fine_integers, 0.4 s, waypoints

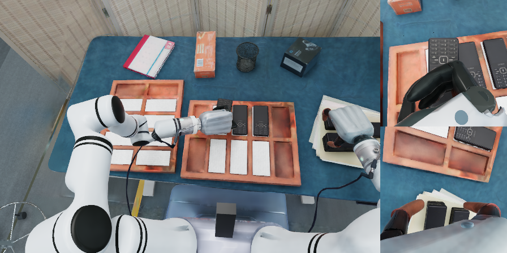R 358 -310 150, 17 23 -96, 96 17 21, 65, tips -6 81 134, -13 139 147, -18 83 83, -33 84 73, -48 86 62. L 421 21 92, 53 -7 -84, -15 -99 -2, 54, tips 11 86 127, 27 131 147, 33 80 94, 46 78 77, 62 74 66. Camera 3 2 889, 43 15 -89, 9 -99 -12
35765,-31035,15034,-19641,-23965,-4510,6468,-609,8082,13384,-1327,13854,14682,-1826,8306,8327,-3342,8442,7262,-4766,8579,6209,42106,2137,9177,29788,-2362,8737,5385,1108,8629,12739,2678,13132,14692,3258,7959,9358,4560,7841,7731,6195,7436,6638

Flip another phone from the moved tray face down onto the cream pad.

34727,-24960,20529,-14680,-23767,-7655,7287,-610,8151,13331,-1332,13809,14682,-1826,8306,8327,-3342,8442,7261,-4764,8580,6205,38177,-507,15388,26327,-5321,13746,3249,1111,8618,12751,2679,13133,14692,3258,7959,9358,4560,7841,7731,6195,7435,6638
